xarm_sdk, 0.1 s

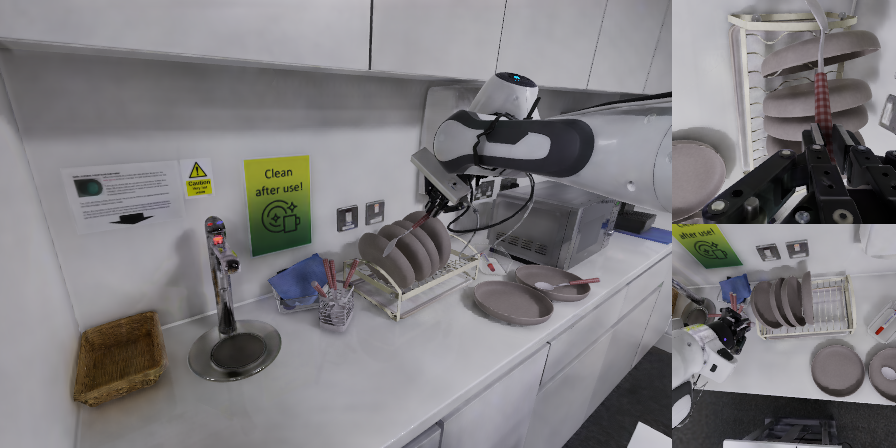R 605 -28 325, 52 -18 -83, 85 2 53, 14. Camera 142 627 555, 75 -58 -33, -61 -79 0
arm.set_servo_cartesian([605.4, -28.4, 325.0, 147.5, 9.3, 85.6])
arm.set_gripper_position(134)

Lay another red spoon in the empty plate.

arm.set_servo_cartesian([550.1, -87.1, 295.2, 149.8, -5.7, 71.5])
arm.set_gripper_position(1)
